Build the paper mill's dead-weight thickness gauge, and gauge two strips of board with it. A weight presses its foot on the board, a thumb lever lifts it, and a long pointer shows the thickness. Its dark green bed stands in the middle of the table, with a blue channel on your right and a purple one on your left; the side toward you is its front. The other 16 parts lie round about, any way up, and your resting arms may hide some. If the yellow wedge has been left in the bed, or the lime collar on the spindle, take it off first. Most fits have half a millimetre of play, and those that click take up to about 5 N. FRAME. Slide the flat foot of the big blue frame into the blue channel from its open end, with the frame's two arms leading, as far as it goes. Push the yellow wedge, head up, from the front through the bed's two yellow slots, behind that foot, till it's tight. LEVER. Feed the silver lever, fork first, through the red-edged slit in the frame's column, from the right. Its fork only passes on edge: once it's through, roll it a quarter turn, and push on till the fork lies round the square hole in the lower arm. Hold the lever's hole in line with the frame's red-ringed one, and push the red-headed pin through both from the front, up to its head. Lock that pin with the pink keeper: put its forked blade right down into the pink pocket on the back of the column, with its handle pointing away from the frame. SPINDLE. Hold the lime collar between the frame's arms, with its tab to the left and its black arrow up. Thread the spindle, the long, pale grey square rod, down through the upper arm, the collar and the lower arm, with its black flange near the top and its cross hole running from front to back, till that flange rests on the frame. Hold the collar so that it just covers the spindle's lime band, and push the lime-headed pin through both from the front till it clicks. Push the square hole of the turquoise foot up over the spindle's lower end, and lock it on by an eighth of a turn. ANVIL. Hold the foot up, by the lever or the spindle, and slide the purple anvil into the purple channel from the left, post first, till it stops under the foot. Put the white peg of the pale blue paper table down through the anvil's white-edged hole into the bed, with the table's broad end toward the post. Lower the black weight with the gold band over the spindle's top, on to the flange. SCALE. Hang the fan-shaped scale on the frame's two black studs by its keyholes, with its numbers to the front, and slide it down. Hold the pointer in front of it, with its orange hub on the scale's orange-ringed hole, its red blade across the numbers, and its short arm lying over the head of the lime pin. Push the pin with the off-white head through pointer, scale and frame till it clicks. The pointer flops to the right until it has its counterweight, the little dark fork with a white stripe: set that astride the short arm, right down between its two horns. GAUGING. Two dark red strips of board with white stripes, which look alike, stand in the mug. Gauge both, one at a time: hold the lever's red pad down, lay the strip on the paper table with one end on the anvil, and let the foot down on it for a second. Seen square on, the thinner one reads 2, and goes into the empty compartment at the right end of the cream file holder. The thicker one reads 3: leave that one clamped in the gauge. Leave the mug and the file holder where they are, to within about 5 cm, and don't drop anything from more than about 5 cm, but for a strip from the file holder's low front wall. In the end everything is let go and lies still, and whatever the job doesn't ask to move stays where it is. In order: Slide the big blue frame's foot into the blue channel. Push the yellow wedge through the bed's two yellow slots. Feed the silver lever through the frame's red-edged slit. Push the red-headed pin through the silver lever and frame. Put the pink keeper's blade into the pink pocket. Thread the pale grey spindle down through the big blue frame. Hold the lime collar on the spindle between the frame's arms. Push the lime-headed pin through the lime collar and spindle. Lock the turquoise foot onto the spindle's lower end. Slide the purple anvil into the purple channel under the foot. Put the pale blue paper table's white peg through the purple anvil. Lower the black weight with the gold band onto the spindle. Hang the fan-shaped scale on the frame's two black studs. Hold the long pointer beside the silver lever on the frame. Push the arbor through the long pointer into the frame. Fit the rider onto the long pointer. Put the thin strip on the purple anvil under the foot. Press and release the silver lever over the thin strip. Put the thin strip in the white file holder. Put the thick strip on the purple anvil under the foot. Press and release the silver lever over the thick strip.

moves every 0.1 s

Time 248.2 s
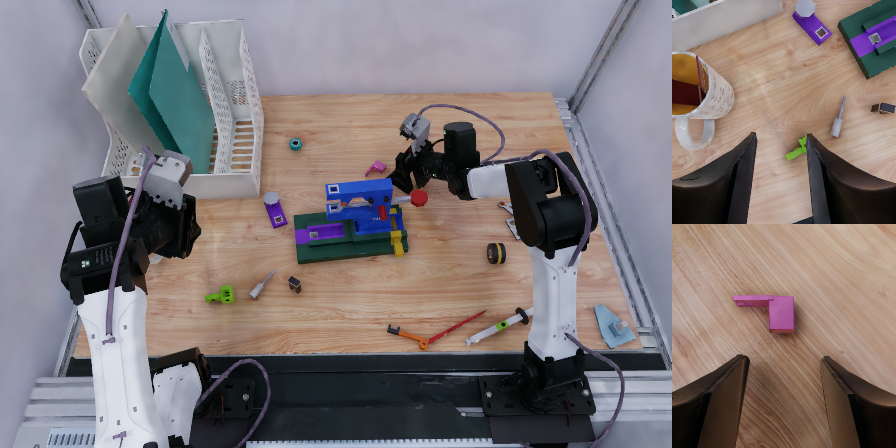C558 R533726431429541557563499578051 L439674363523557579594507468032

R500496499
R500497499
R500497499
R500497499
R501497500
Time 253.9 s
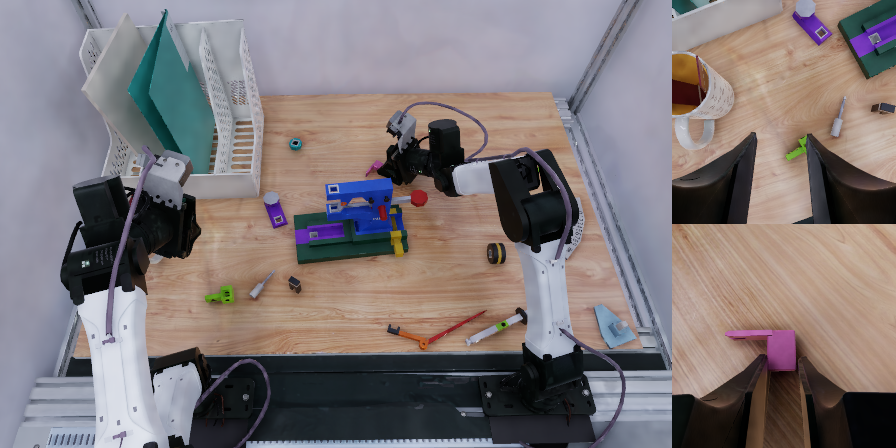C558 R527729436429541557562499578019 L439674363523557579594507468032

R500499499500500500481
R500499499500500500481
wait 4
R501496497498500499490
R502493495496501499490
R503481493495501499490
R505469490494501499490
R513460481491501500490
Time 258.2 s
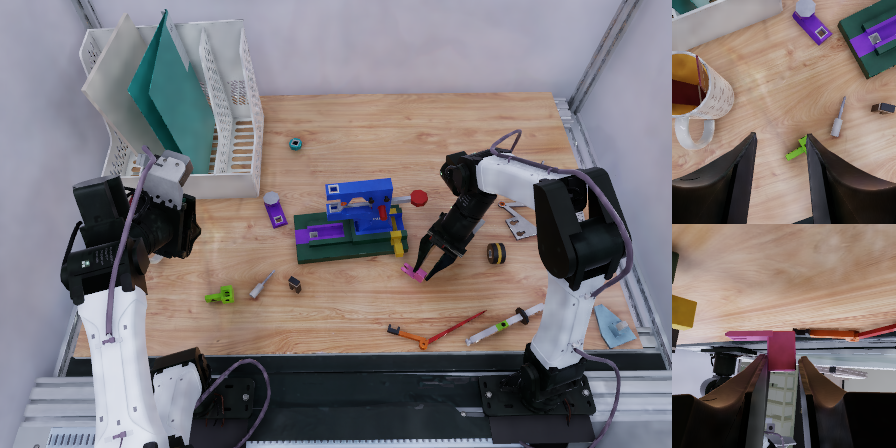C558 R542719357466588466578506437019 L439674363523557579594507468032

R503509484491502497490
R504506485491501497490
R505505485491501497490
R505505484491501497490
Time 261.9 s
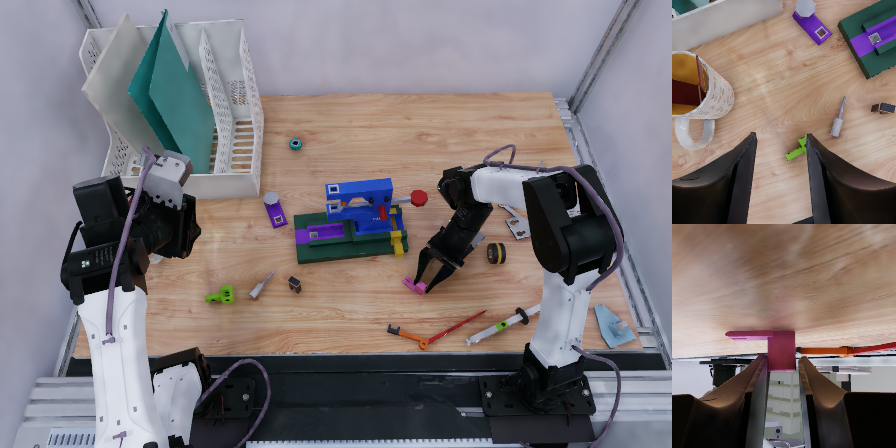C558 R543726353468587461576499435019 L439674363523557579594507468032

hold
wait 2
R501499498500500500515 L503502501500499501500
R501498497499500500515 L506504501500497502500
R505491498498499499514 L514509501501497502500
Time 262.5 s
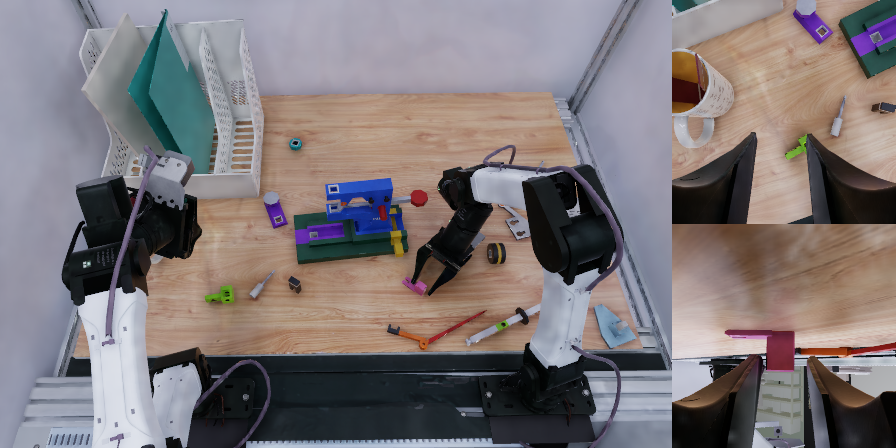C558 R543726353468586461576498435032 L441675363522558578595507468032

R508484500497499499500 L521512501502498503500
R511476504 L525514501504497503500
R512468509 L526513503505497503500
R509470512502499501500 L527512504506496502500
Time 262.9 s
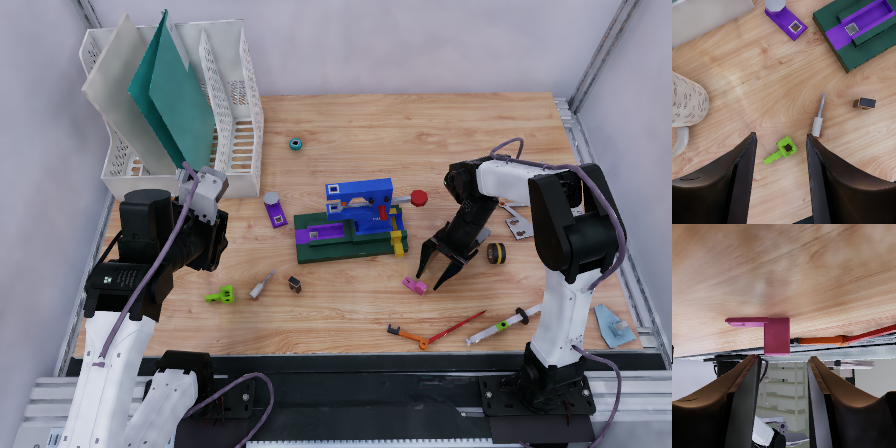C558 R546722355469586460575496434033 L452680360526558577592510461032

R507473511503498501500 L526510505507495501500
R504480505502498501500 L529510506507495500521
R502483503502498501500 L531509506508495499521
R501486502502498501500 L533508507510495497515
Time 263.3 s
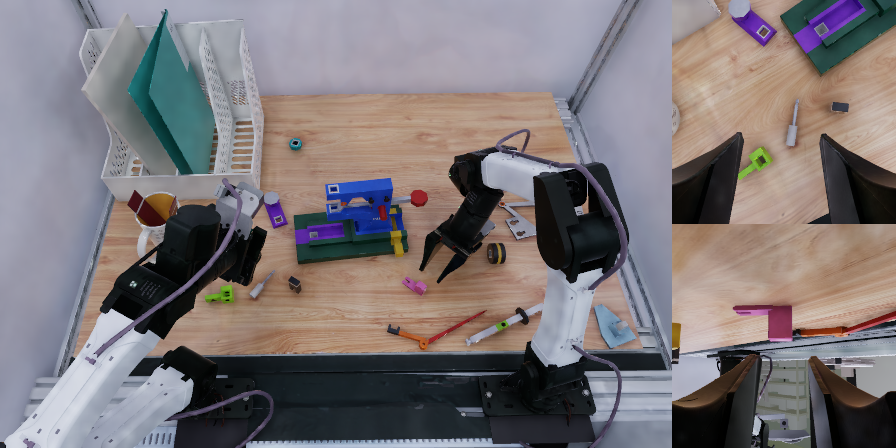C558 R547719357469586460574496433033 L464686358530556577589513456052

R501487501502498501500 L535507507510495496500
R501487502503498501500 L528505509509494496500
R500487502503498501500 L530504509509495495500
R500488503503498501500 L532505508509496494500
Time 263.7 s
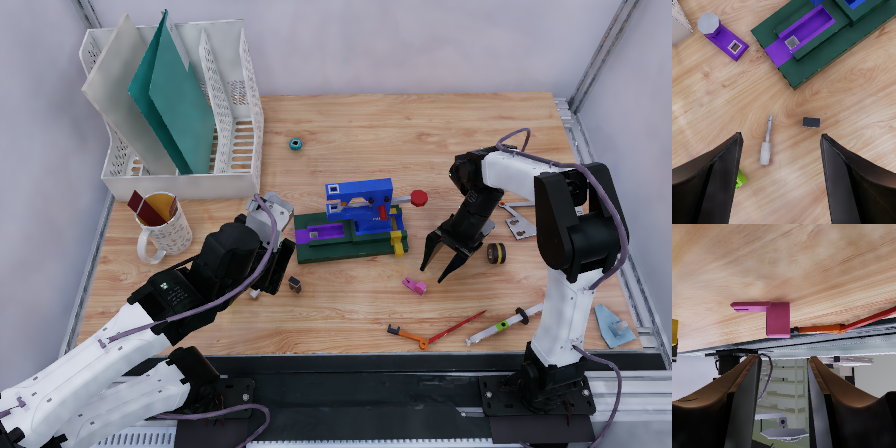C558 R547718357469586459575496434033 L474690358532552579588514454053

R500490503503499501500 L537506505509498494500
R500493502 L542508501509500493500
R500498500 L542508501509500493500
L541508501509500492500
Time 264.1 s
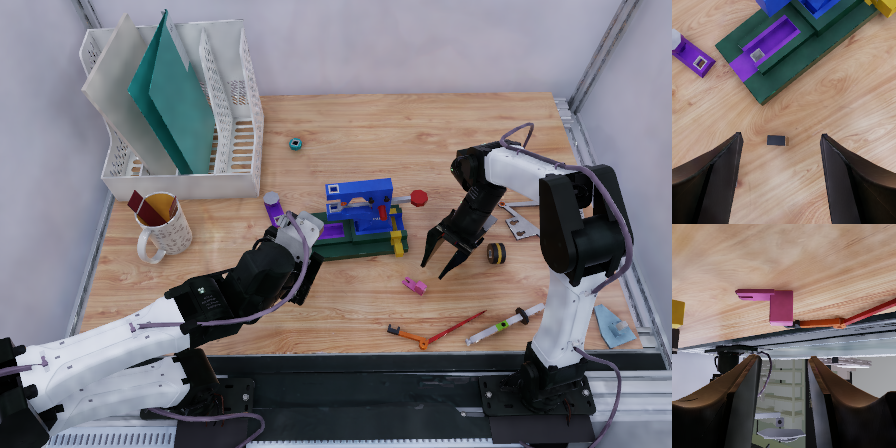C558 R547716358469587461576498435033 L487696356538549579585516450053

L542507501509500491500
L543507500509500490500
L536503500508500491500
L537502500508500489500
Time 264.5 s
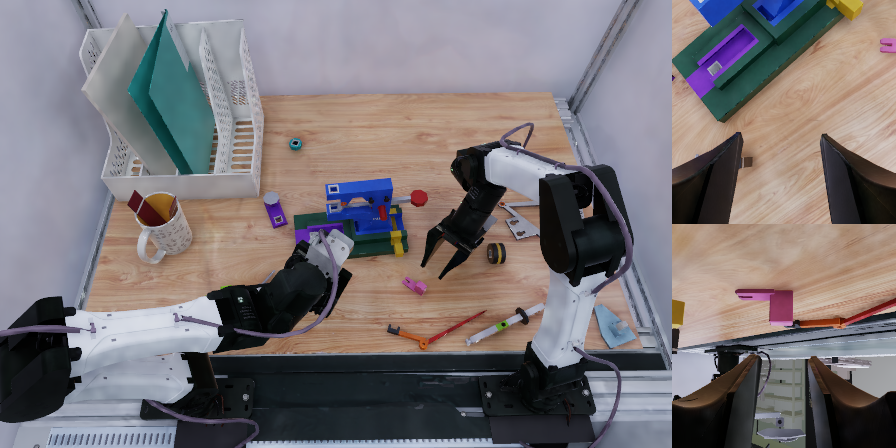C558 R547716358469587461576498435033 L498703354542546578582517446053

L538502499508500489500
L531501500506499490500
L533504498506500490500
L534502498506500488500
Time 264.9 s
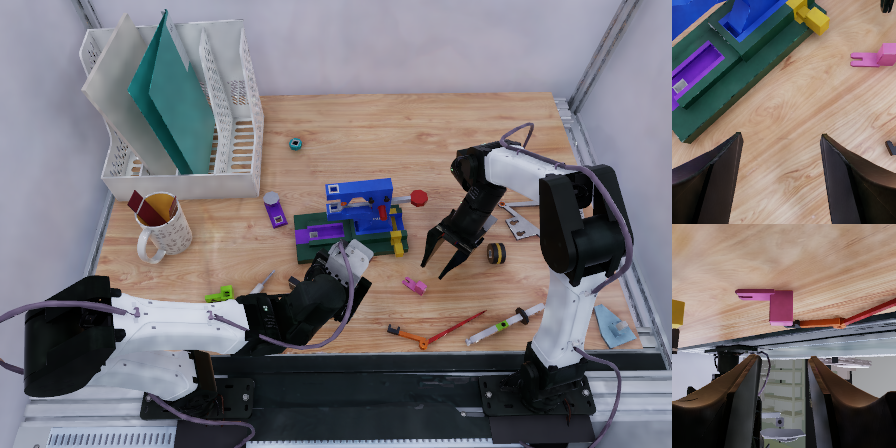C558 R547716358469587461576498435033 L508706353547541578581515443053

L541507496507502487500
L543511493506503488500
L544509494506503486500
L545504494506502485500
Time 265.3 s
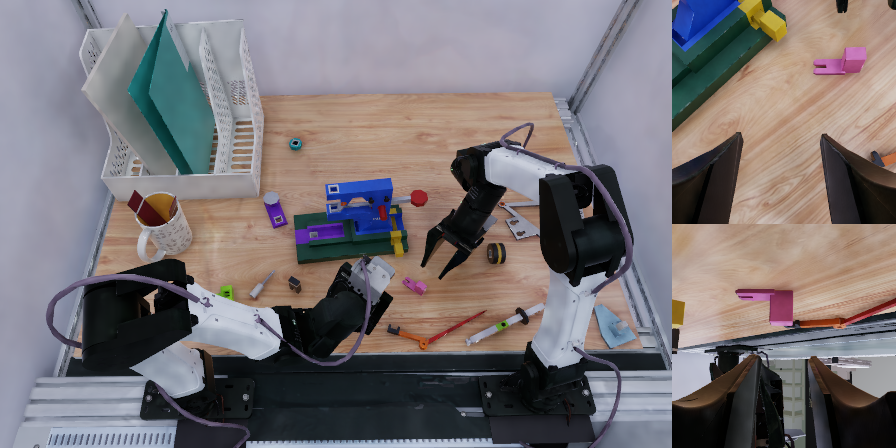C558 R547716358469587461576498435033 L520715351553537576578513439053

L534495497506501486500
L535494497505501486500
L537490499505501485500
L535491499505501487500
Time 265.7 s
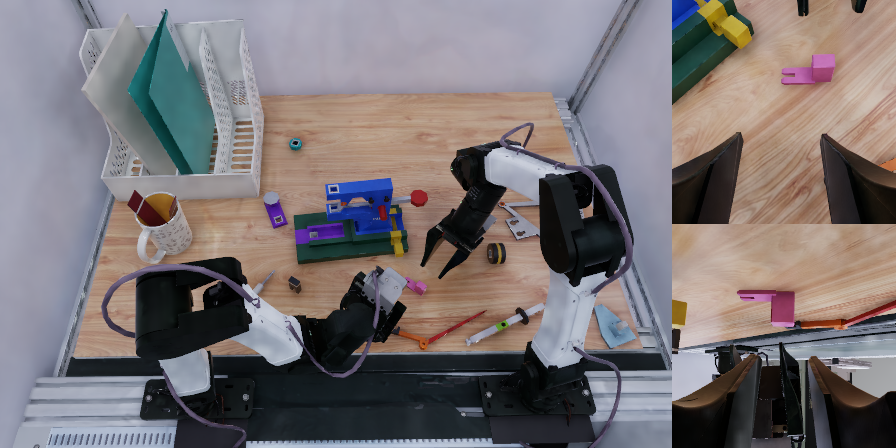C558 R547716358468587462576499435033 L528720349557533575577509437053

L531496497504501490500
L527493497504501491500
L526492497504501491500
L523495500503501493500
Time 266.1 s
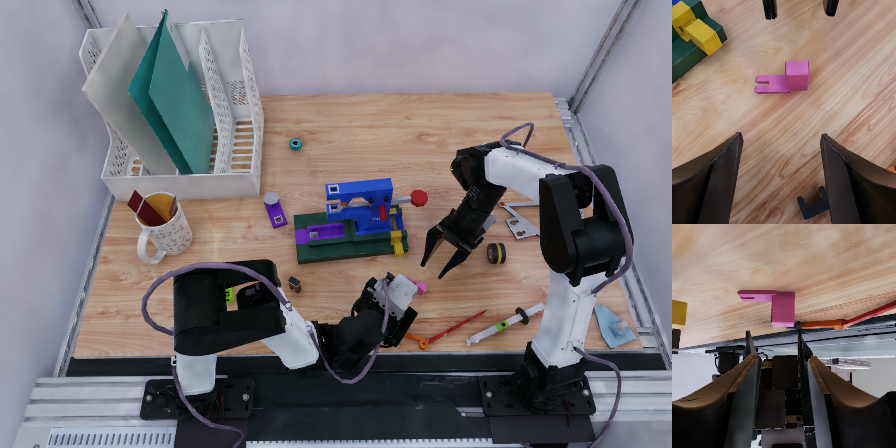C558 R547716358468587462576499435033 L533723348560530574576507436053

L519495502503501495500
L517494504503501496500
L515492503503501496500
L513493503502500497500
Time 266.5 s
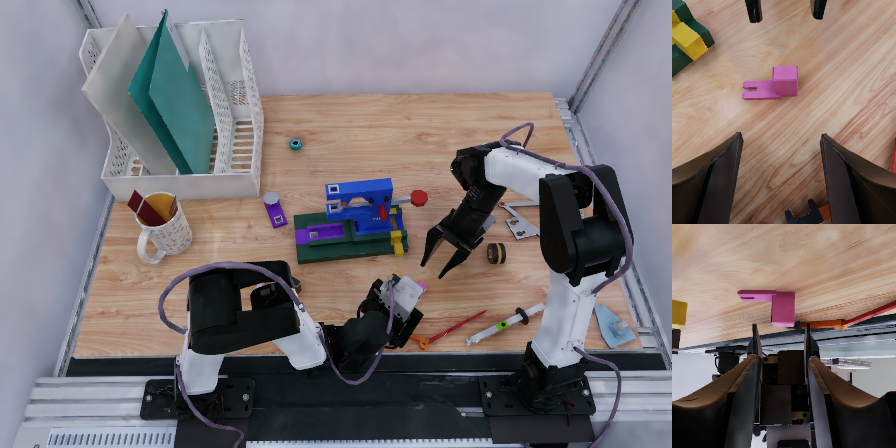C558 R547716358468587462576499435033 L536724349561529574576506435053

L512493506502500497500
L512494508502499497500
L510496510502499498500
L508496508
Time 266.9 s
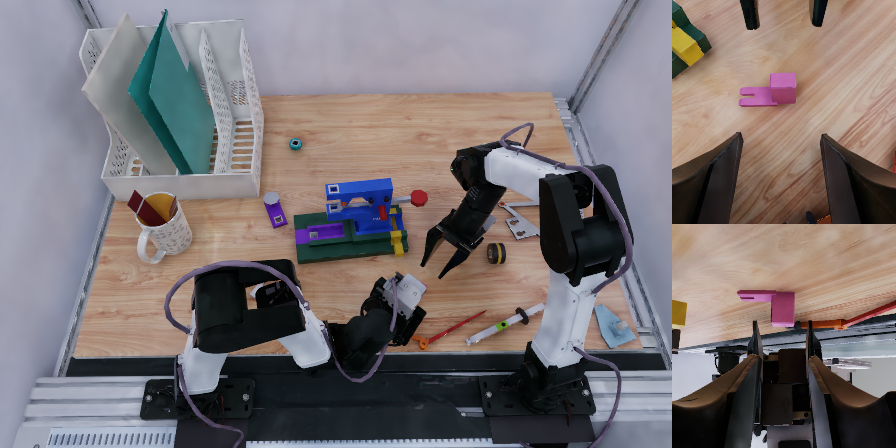C558 R547716358468587462576499435033 L538725350561529574576506436053

L508493506502500498500
L508492503503500498500
L508492503503500498500
L507492503502500498500
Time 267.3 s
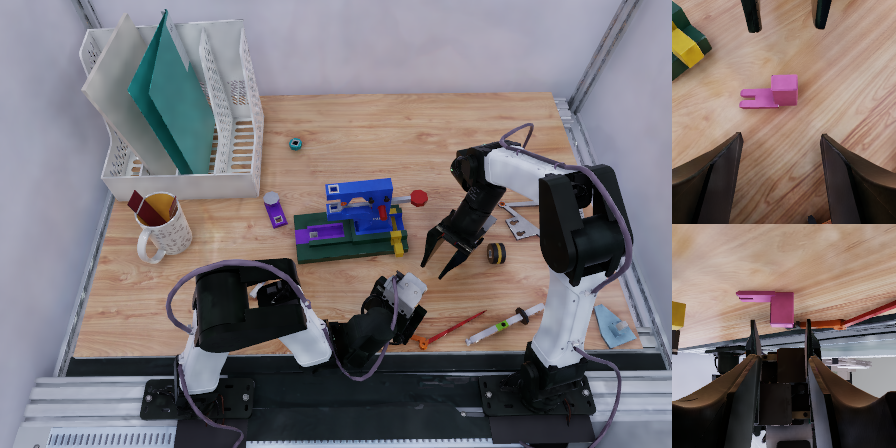C558 R547716358468587461576498435033 L538725350561529574576506435053

L507492503502500498500
L506493503502499498500
L503495502
L501498501
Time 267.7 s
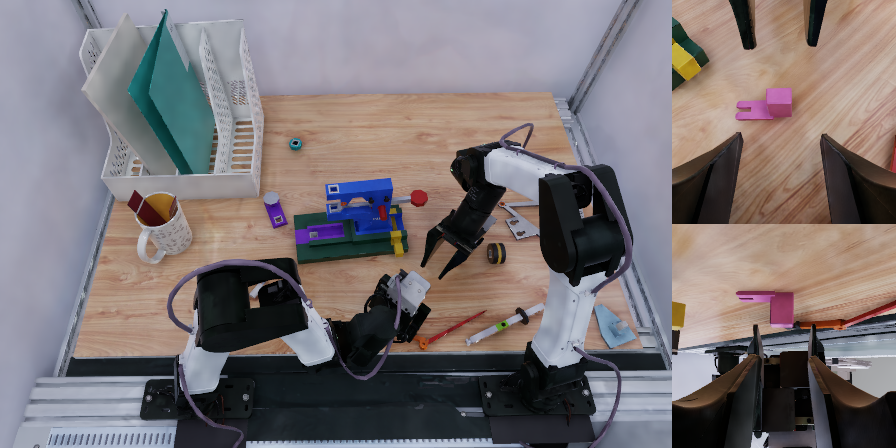C558 R547716358468587461576498435033 L540723351561526574576506435053

hold
hold
hold
hold
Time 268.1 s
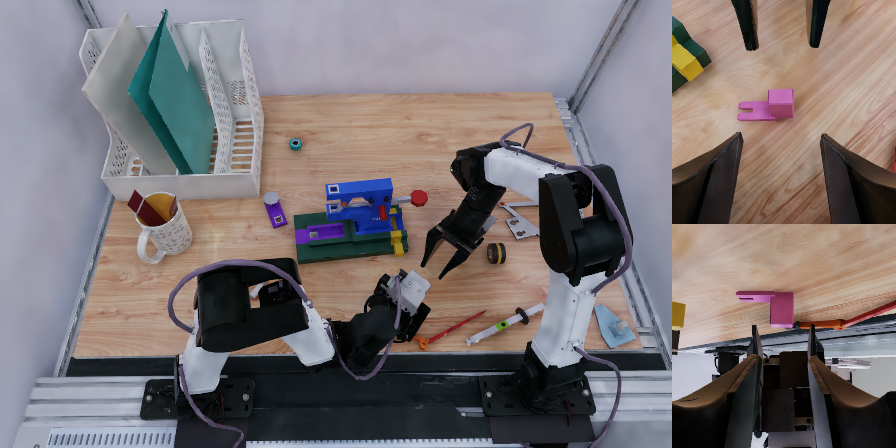C558 R547716358468587461576498435033 L540723351561526575576506436053

hold
hold
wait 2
L505500503499501499500
L509500507
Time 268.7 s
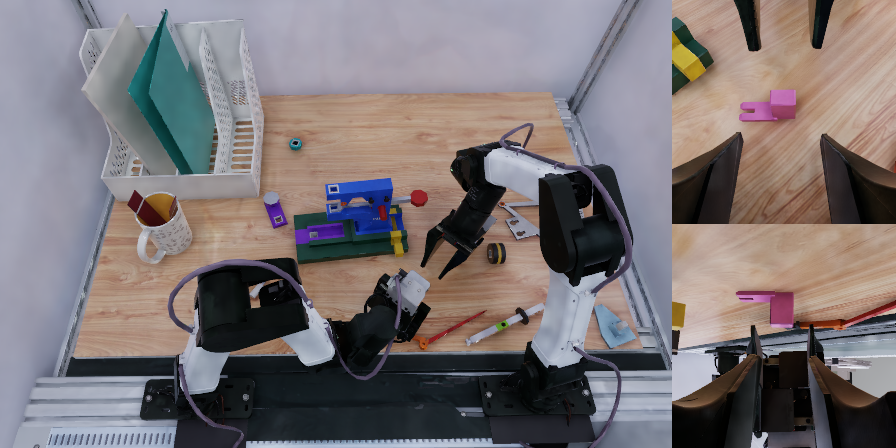C558 R547716358468587461576498435033 L540723352560526575577506436053

L513500510
L513500511499502499500
L509502509
L506505507
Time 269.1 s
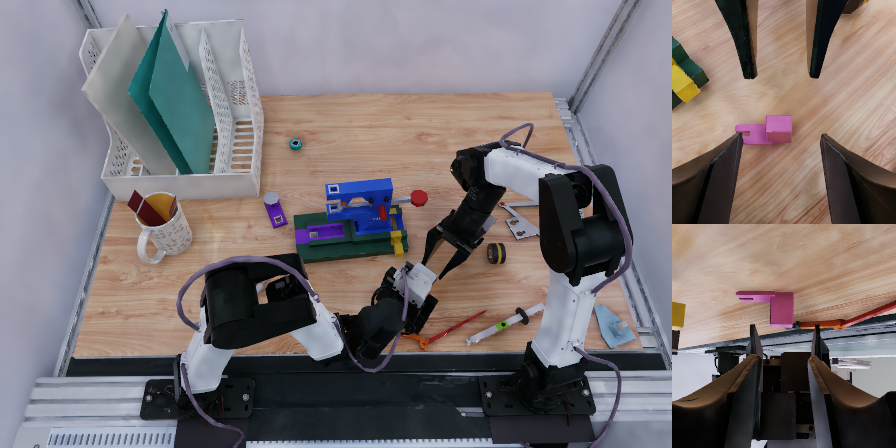C558 R547716358468587461576498435033 L544722355560524576578504437053

L506506506
L507506506499502501500
L506505506
L504507504
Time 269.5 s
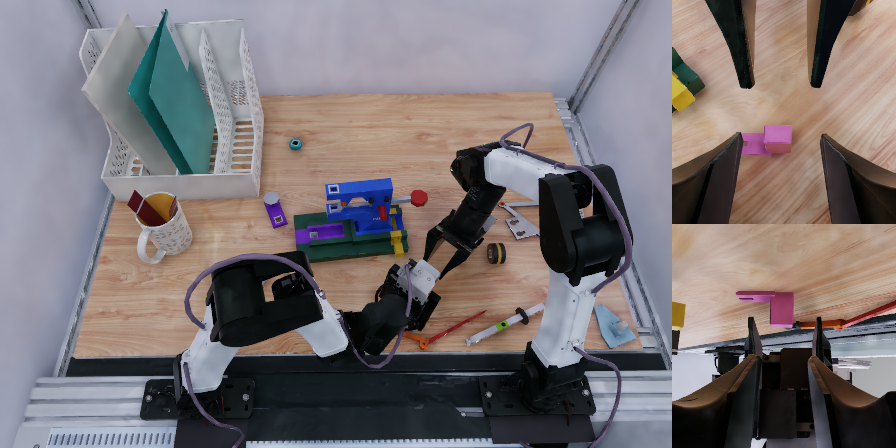C558 R547716358468587461576498435033 L545723357560525576578504437053

L502509503
L501507503
L501503502
L502499502
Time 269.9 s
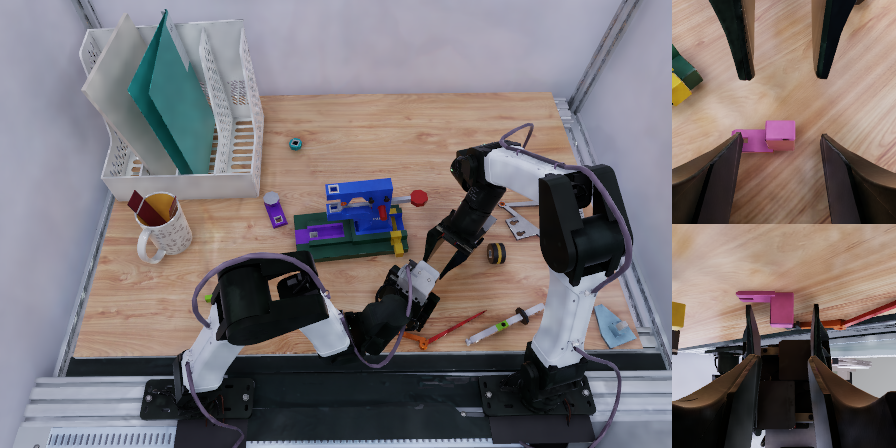C558 R547716358468587461576498435033 L545725357560526576577505437053

L503497501
L503498501
L502498501
L502498501
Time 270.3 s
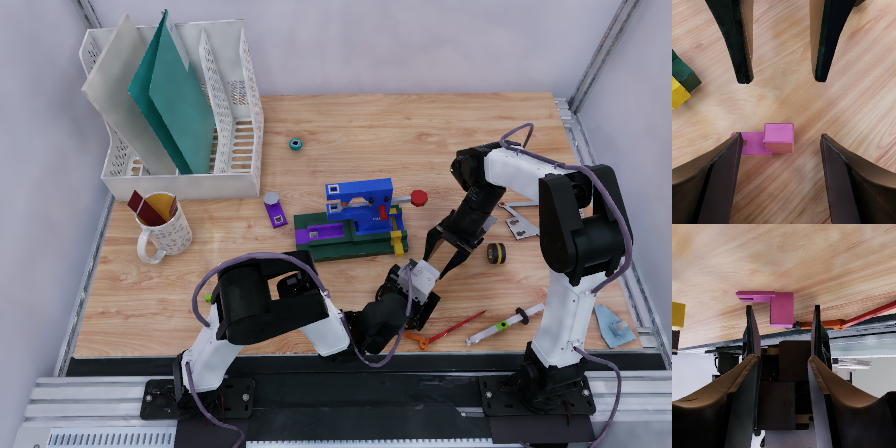C558 R547716358468587461576498435033 L545725358561526575577505436053

hold
hold
hold
hold
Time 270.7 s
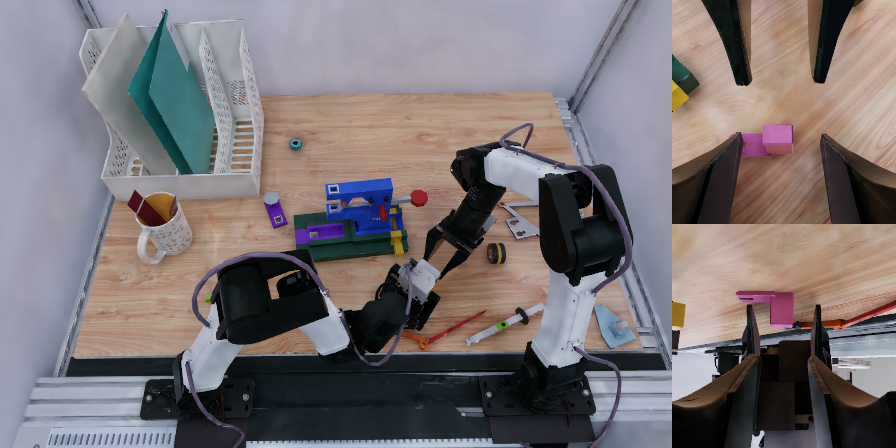C558 R547716358468587461576498435033 L546725357562526574576504435053

hold
L500499500500499500460
L500499500500499500460
L500499500500499500460
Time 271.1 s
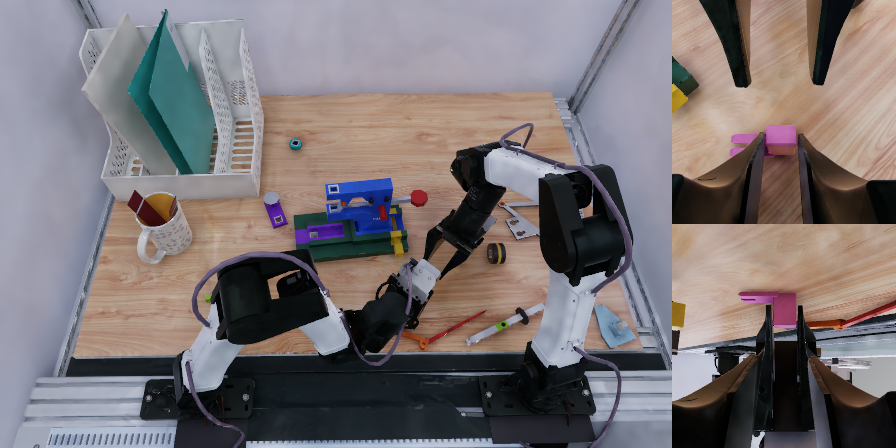C558 R547716358468587461576498435033 L546725358562526574576504435020

L499500500500499500482
L499500500500499500482
L499500500500499500482
hold
hold
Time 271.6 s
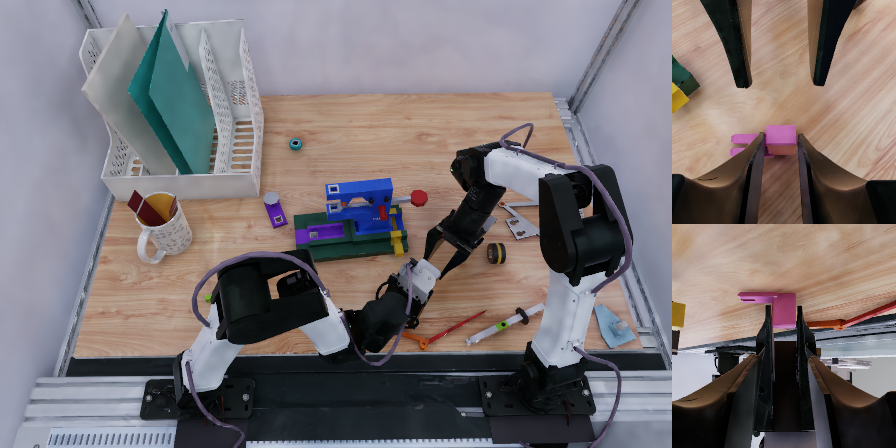C558 R547716358468587461576498435033 L546725358561526575577504436019

hold
hold
hold
hold
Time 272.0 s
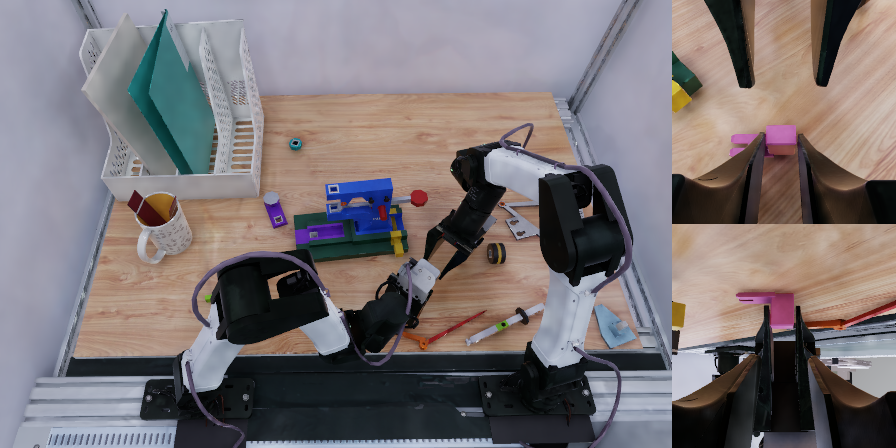C558 R547716358469587461576498435033 L545725358561525575577505436019

R504497501506496503500
R507493502511493505500
R514486503520490508500
R518476506529487510500
R522467508536484510500
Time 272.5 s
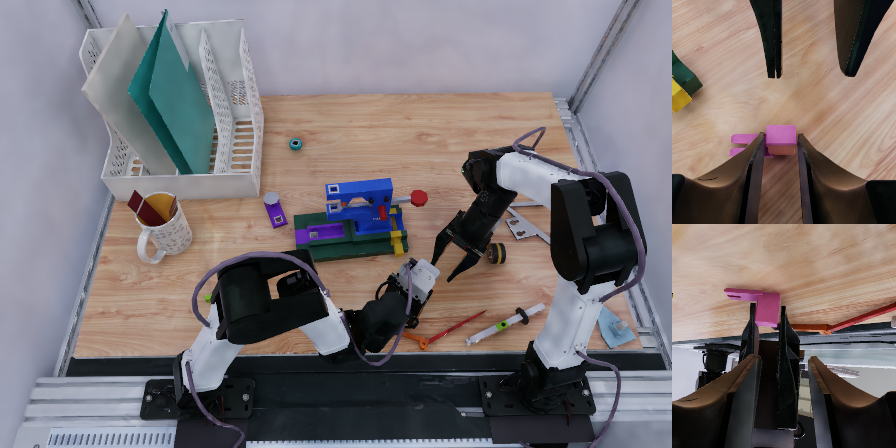C558 R552714356466589469579510440033 L545725358561525575577505436019

R523464509540483510500
R523467508540482507500
R524470507539481505500
R524470508539481502500
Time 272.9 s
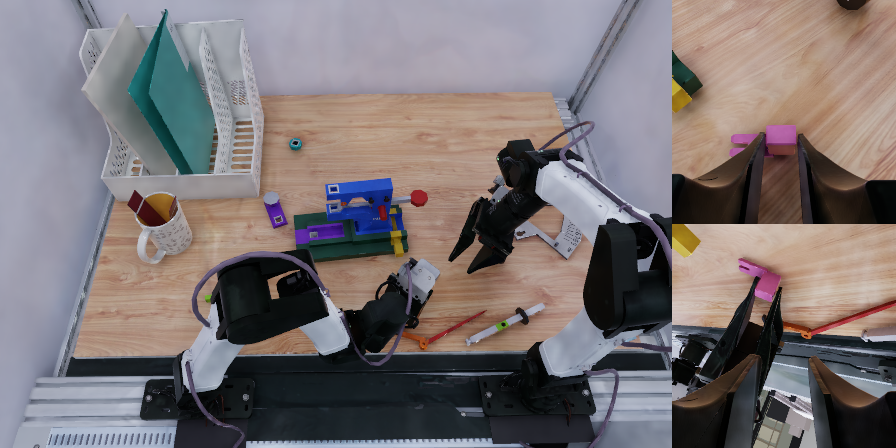C558 R560706357461592494584533457033 L545725358561525575577505436019

R524470509540481500500
R524469509540481497500
R524468509541481495500
R525468510541481492500
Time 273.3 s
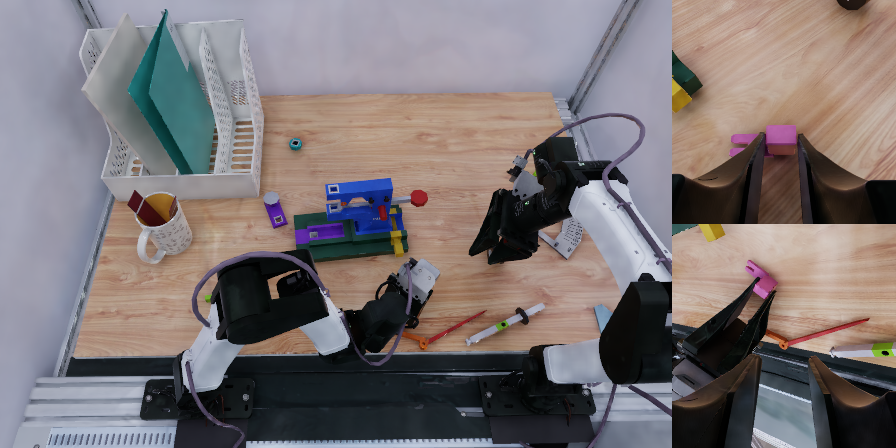C558 R567698357461590520589543482033 L545725358561525575577505436019

R526468511541482490500
R526467512540482487500
R525466513540483485500
R525465513540483482500
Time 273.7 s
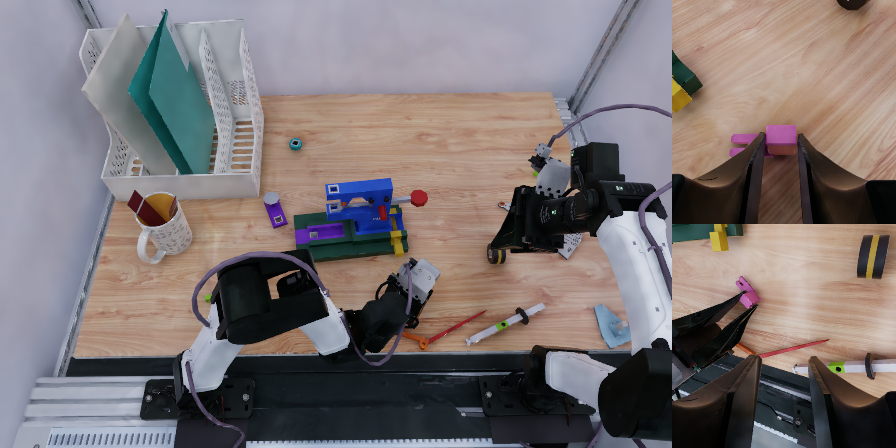C558 R576690358465583544593536506033 L545725358561525575577505436019

R526465513540484480500
R526464513539486479500
R526464514537487478500
R523467514532489479500
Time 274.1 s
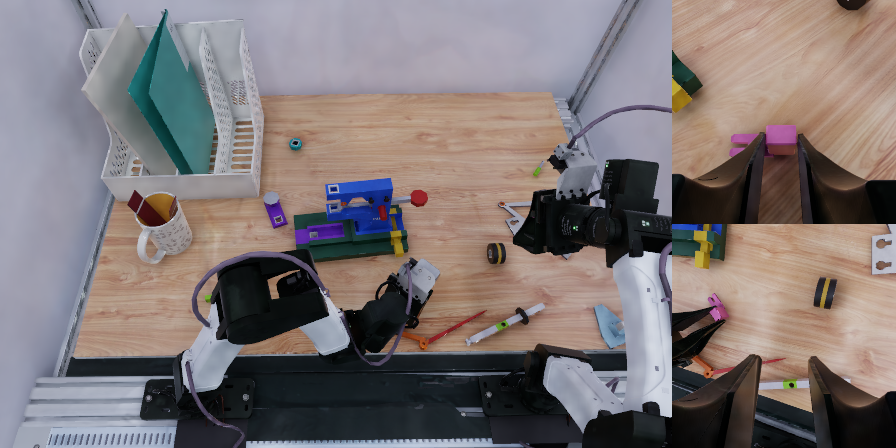C558 R583682358472571565596516523033 L545725358561525575577505436019

R519469514528491480500
R514475513523493485500
R511478511519495488500
R508483511514497492500
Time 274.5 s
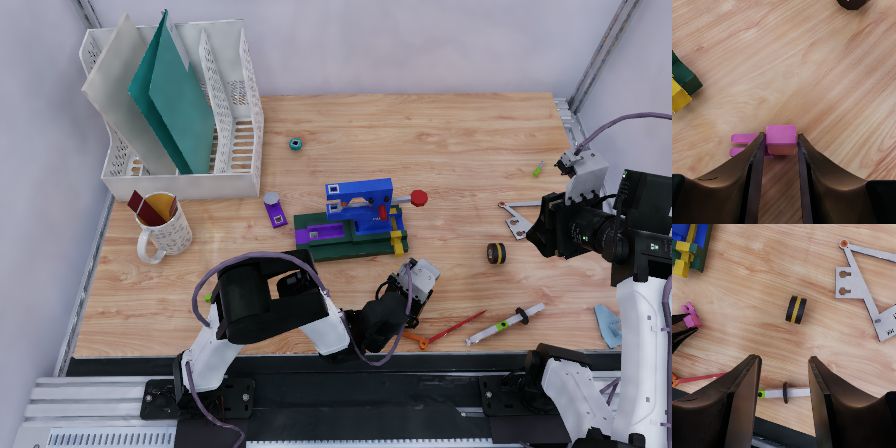C558 R587678359477563574596501529033 L545725358561526575577505436019

R506484512512497494500
R503485512510497495500
R503486512510497496500
R502486511510498496500
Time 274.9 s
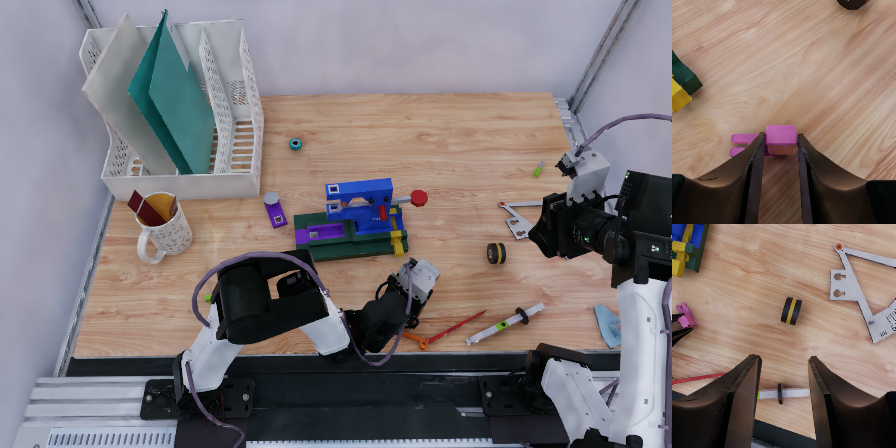C558 R588677359477562575595499530033 L545725358561526575577505436019

R503486511509498496500
R502487510509498497500
R502490508507499498500
R501493506505499499500
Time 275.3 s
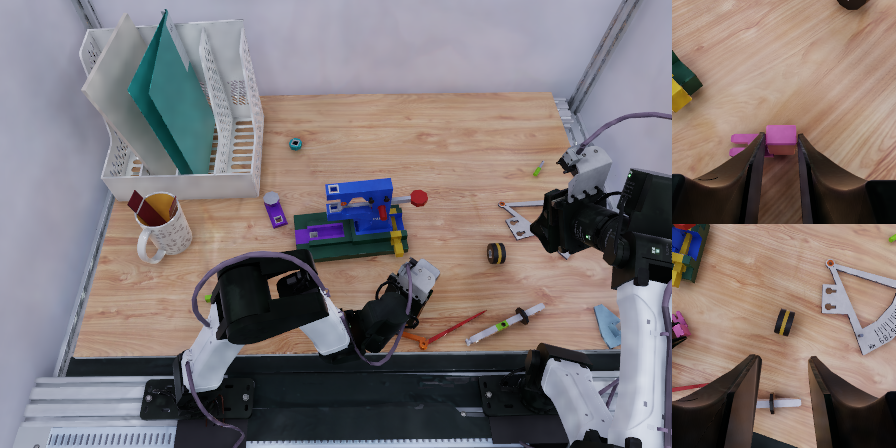C558 R588674361477557579595495531033 L545725358561526575577505436019

R501496503
hold
hold
R499502499
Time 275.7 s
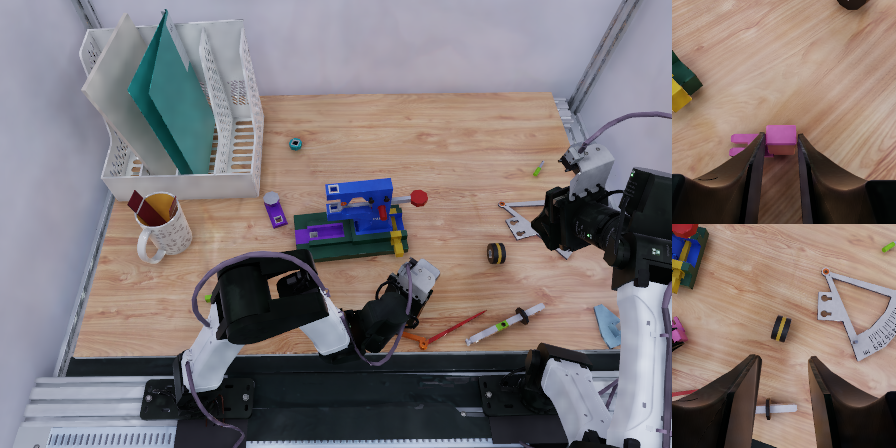C558 R588673362477555580595494531033 L545725358561526575577505436019

R499502499
R500502499
R501502499
R500502499
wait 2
R501502499
L498496499499500502490
L496493498498501504490
L495478497497502503490
L494464496496503501490
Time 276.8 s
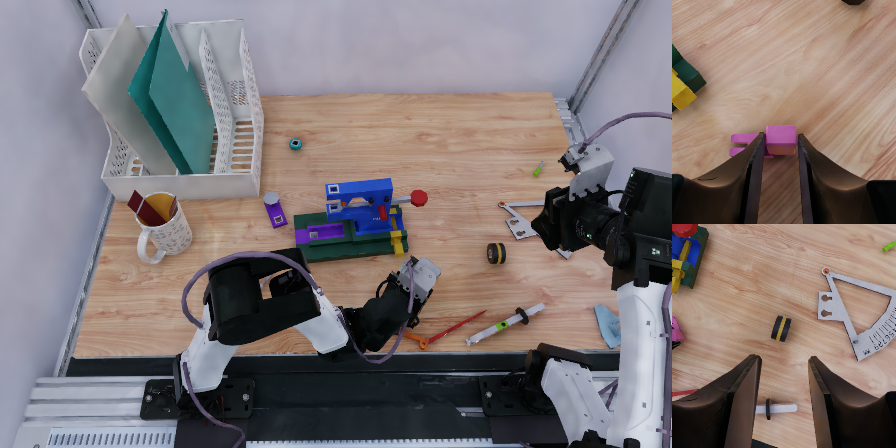C558 R588673362477555580595494531033 L544723357560528574576505436020

L489452492492505495490
L483449490488507491490
L473454491483509489490
L466463493479511489490
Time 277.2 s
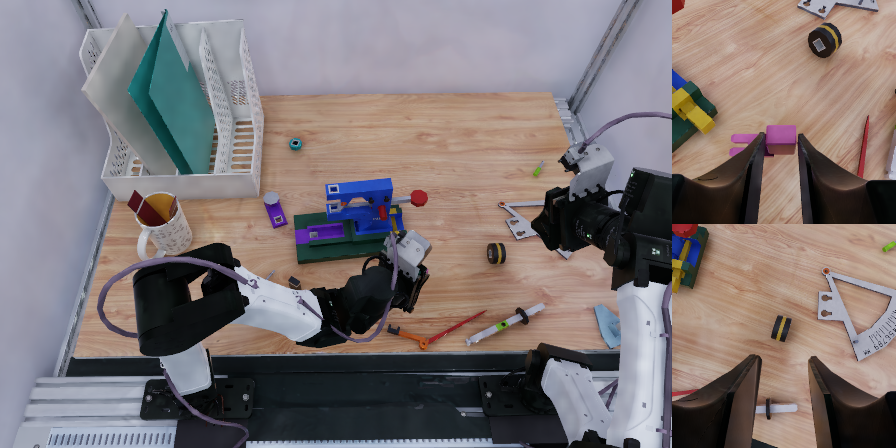C558 R588673362477555580595494531033 L541701356568524569573489432020

L463470496476512488490
L464473497475513488490
L466478497476514488490
L469482497477515489490
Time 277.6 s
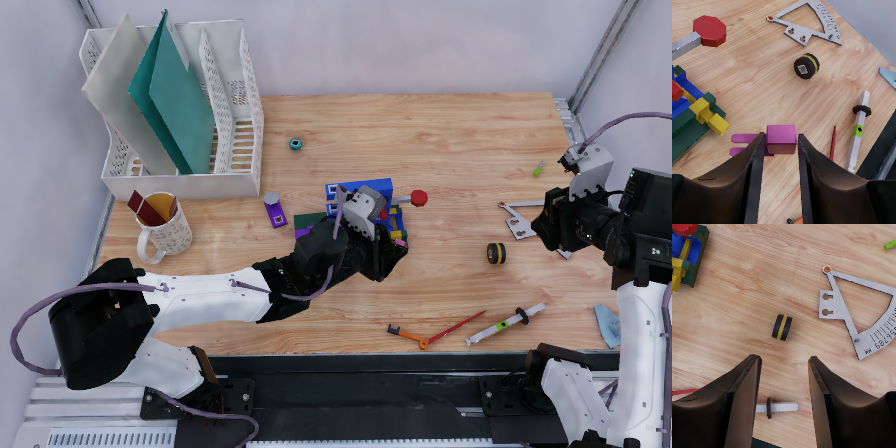C558 R588674362477556580595494532033 L529685360576522561565464432020

L472487498479515490490
L473489499480515491490
L475487501481515491490
L476482503483516490490
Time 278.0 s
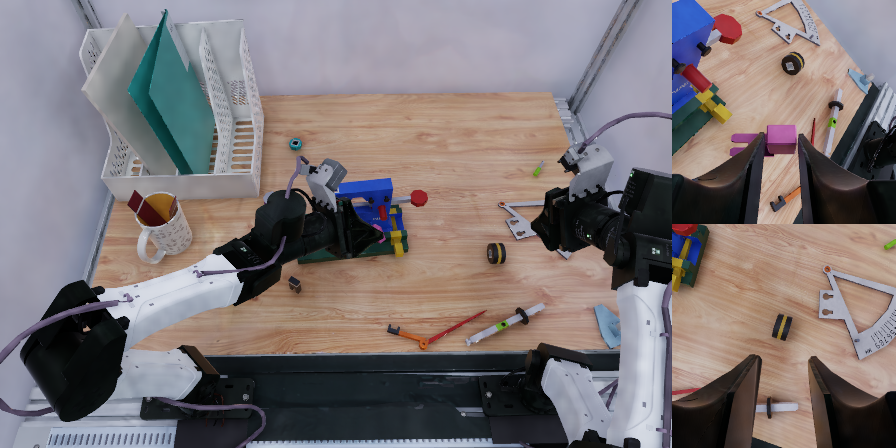C558 R588674362477556580595494532033 L519680365582523552556446437020

L477476507484516488490
L477471510486516487490
L476473513486516488490
L475477516485517489490
